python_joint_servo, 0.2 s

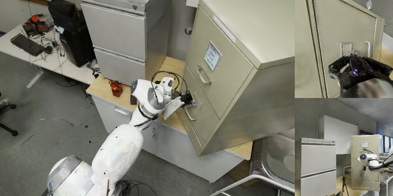R joints 99 -27 -103 -109 -96 127 4, 695 -283 322, 53 -68 -51, -33 39 -86, 2. Camera 110 -346 1106, 51 30 -81, 50 -87 -1
arm.servo_j([1.720, -0.465, -1.792, -1.894, -1.678, 2.210, 0.062])
arm.gripper.move(0.002)

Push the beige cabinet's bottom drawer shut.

arm.servo_j([1.612, -0.423, -1.689, -1.916, -1.637, 2.241, 0.040])
arm.gripper.move(0.015)
